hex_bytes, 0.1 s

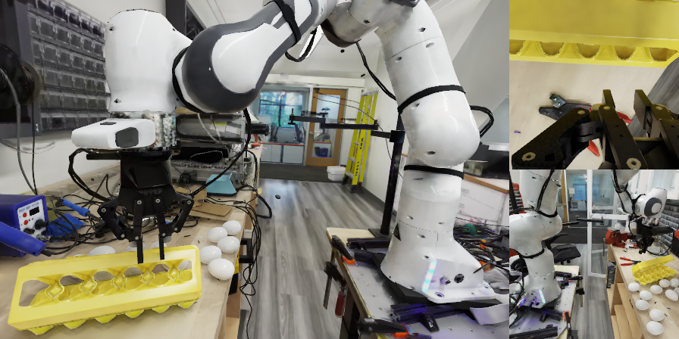R -154 223 366, 3 100 -3, 93 -1 38, 26. Camera 383, 1 21 98, 100 -5 0

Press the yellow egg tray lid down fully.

8247F782B7FF7F27FDB3E
